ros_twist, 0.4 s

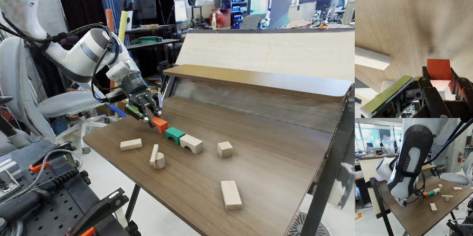R 595 95 39, 0 -67 -74, 100 0 0, 30. Camera 283 -398 334, 57 69 -45, 74 -67 -10

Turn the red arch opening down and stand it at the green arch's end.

twist: {linear: {x: -0.001, y: -0.002, z: -0.007}, angular: {x: 0.00, y: 0.00, z: 0.00}}
gripper: {position: 0.000}
